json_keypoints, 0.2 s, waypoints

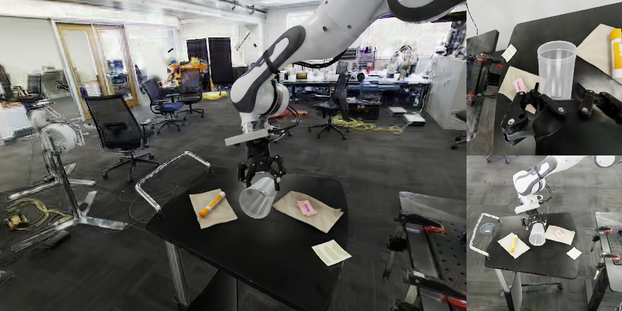R 571 -47 31, -31 51 -80, 94 6 -33, 84. Camera 370 540 443, 41 -81 -42, -90 -43 -5
{"arm": {"points": [608.8, -108.5, 126.9, 522.3, -50.2, 48.1, 620.1, -44.2, 13.6]}}

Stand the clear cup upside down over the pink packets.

{"arm": {"points": [608.8, -107.9, 127.4, 542.1, -49.2, 41.0, 600.3, -45.8, 20.4]}}
